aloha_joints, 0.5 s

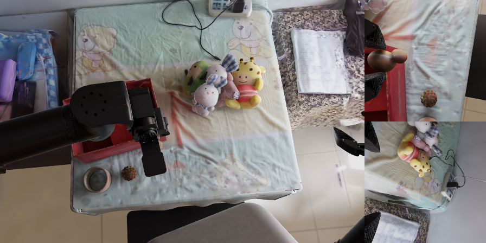R joints 5 -7 -48 -130 31 48 94, 367 -441 225, 75 32 -58, 38 -92 -2, 92. L joints -92 43 -103 -115 -12 -7 -77, 375 92 183, 2 1 -100, -14 99 0, 37. Camera 179 25 992, 28 -2 -96, -9 -100 0
[-1.602, 0.759, -1.799, -2.000, -0.210, -0.128, -1.351, 0.40, 0.082, -0.121, -0.830, -2.273, 0.536, 0.835, 1.635, 1.00]

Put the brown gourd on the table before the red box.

[-1.370, 0.701, -1.868, -2.009, -0.441, 0.006, -1.256, 0.33, 0.082, -0.121, -0.830, -2.273, 0.536, 0.835, 1.635, 1.00]
